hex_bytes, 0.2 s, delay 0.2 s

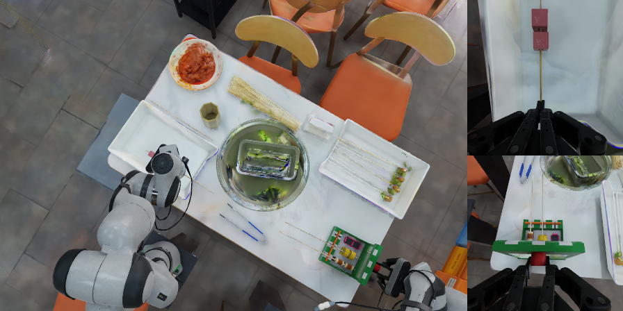R 519 1289 -236, -38 90 20, 44 -1 90, 27. L -225 1412 125, 0 100 1, 53 -1 85, 2. Camera 1475, 0 99 14, 100 0 0

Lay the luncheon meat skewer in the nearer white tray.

800800800800800800B688038018447FA7B280DFFF
